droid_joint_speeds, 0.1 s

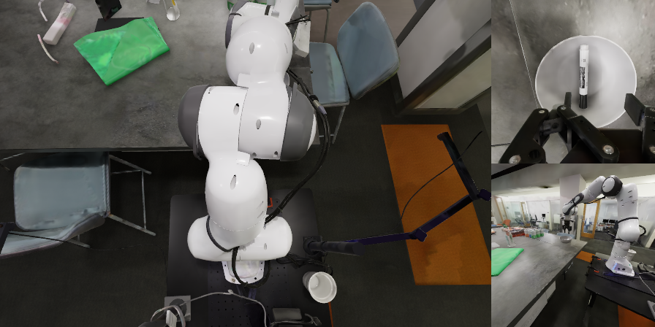R joints -3 17 -13 -107 5 123 -97, 603 -153 133, -1 -1 -100, -98 20 1, 70. Camera -14 -14 903, 31 -2 -95, -6 -100 0

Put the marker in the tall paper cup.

[-0.02, 0.00, 0.02, 0.00, -0.01, 0.00, 0.00, 0.21]
